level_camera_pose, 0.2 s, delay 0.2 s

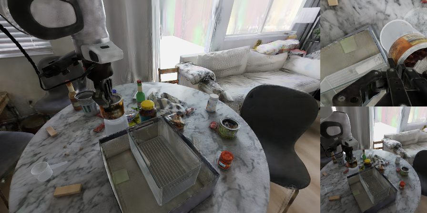R -171 285 393, 0 100 -2, -6 2 100, 5. Camera 504, 1 58 82, 100 -1 0
R457571348500600498494502600005

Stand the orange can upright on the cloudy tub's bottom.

R459572350500600500492500600000
